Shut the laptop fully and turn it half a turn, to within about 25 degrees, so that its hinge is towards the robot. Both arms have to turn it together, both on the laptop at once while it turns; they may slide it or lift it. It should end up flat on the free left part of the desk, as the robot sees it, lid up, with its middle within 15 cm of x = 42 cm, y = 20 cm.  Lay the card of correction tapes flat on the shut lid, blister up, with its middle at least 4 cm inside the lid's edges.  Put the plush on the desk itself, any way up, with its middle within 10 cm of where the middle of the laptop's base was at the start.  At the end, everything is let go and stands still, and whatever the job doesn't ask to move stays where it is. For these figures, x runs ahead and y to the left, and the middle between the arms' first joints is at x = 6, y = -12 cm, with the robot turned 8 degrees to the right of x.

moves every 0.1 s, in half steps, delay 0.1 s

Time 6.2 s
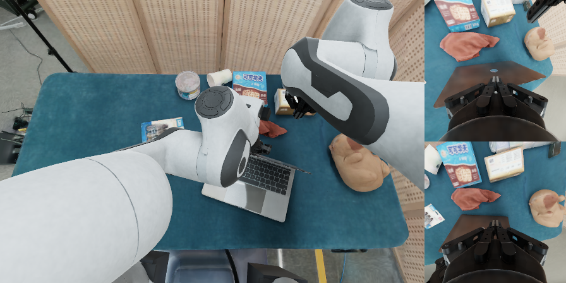C568 R563652332498599490598500478001e559545227 L533662306538592506586467461001e448542228

R456548493499472504499 L496532435491474502499
R457550489501472504499 L497536439491476502499
R458552485501472504499 L496536443492476500499
R459550481501474504499 L498538450494476500499
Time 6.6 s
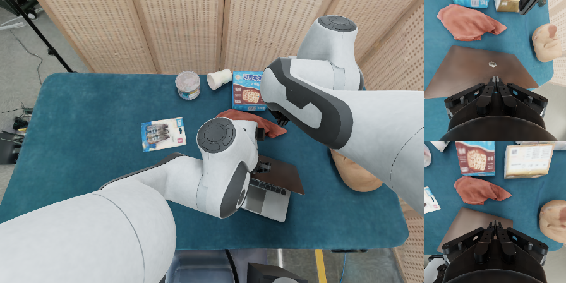C568 R554662330498599489600502500001e557546230 L533669294536593507592466480001e449542224

R459550483499476504499 L500542451496476501499
R459552481499476504499 L502544459495478503499
R462554480501476504499 L502548461495478503499
R462554478501476504499 L503548466496478501499
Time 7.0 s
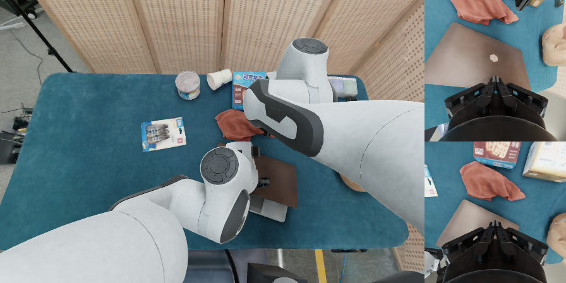C568 R546673326497599488598505518001e555547233 L533678284533594508595467498001e452543226

R465554477501476504499 L504546470496478501499
R464554480501476504499 L505548472496478501499
R466556481500476506499 L506548477495478503499
R472552480499478504499 L507546481498480501499
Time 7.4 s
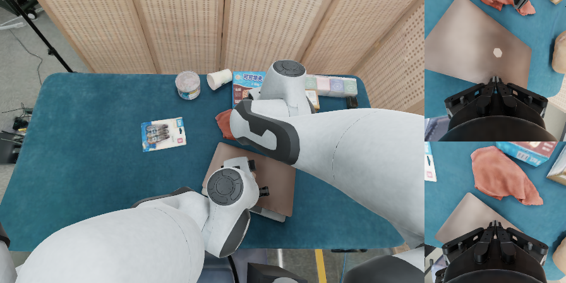C568 R538685322497599487593508536001e553549237 L534687278530595510594469515001e457545231

R479544486501482504499 L506538485498482501499
R484534490501484502499 L506528491500486502499
R491520494501492502499 L503516497500494502499
R493516494500494502499 L504512499500494500499
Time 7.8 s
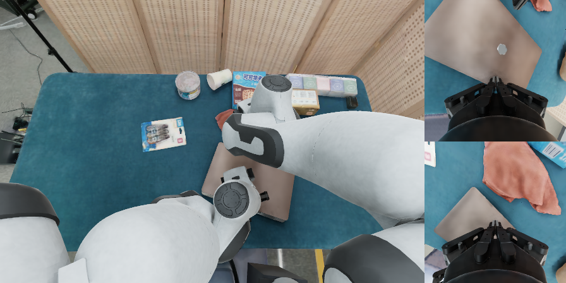C568 R534692319497599486588509546001e552551241 L535694275528595511592470524001e463548234

R495516497500492502499 L502514500500490500499
R493520494500492502499 L503516497500492502499
R494518499501494502499 L505514495500494502499
R497514497501494502499 L502510500500494500499
